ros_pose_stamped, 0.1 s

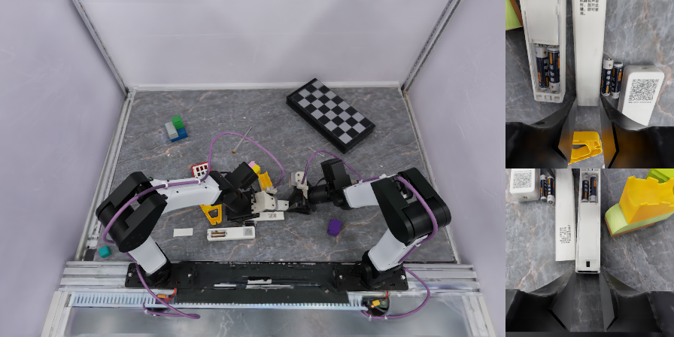R 224 -80 23, 1 89 -45, 100 -2 -1, 29. L 188 74 16, 1 -35 -94, -100 -6 1, 28. Camera -161 7 953, 49 3 -87, 1 -100 -3
right_pose: {position: {x: 0.2244, y: -0.0803, z: 0.0231}, orientation: {x: -0.611, y: -0.593, z: -0.370, w: 0.372}}
right_gripper: {position: 0.0288}
left_pose: {position: {x: 0.1881, y: 0.0740, z: 0.0164}, orientation: {x: 0.716, y: -0.675, z: 0.127, w: 0.125}}
left_gripper: {position: 0.0280}

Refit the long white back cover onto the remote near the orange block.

right_pose: {position: {x: 0.2245, y: -0.0803, z: 0.0232}, orientation: {x: -0.611, y: -0.593, z: -0.370, w: 0.371}}
right_gripper: {position: 0.0186}
left_pose: {position: {x: 0.1872, y: 0.0745, z: 0.0380}, orientation: {x: 0.716, y: -0.675, z: 0.128, w: 0.128}}
left_gripper: {position: 0.0147}
